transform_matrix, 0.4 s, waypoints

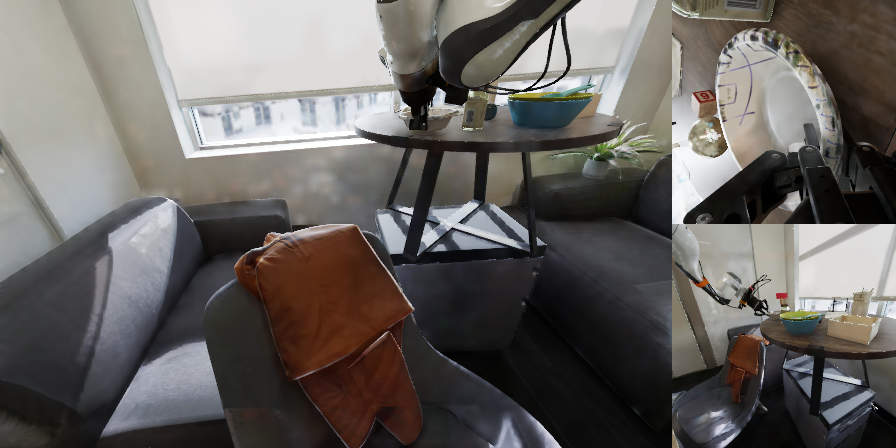R 689 -29 34, 42 -63 -65, -37 53 -76, 18. Camera 180 513 144, 77 -42 -47, -50 -86 -6
matrix: -0.828 -0.374 0.418 0.689 -0.560 0.532 -0.635 -0.029 0.015 -0.760 -0.650 0.034; gripper: 0.018

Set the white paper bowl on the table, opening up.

matrix: -0.818 -0.354 0.453 0.688 -0.575 0.526 -0.627 -0.029 -0.016 -0.774 -0.633 0.025
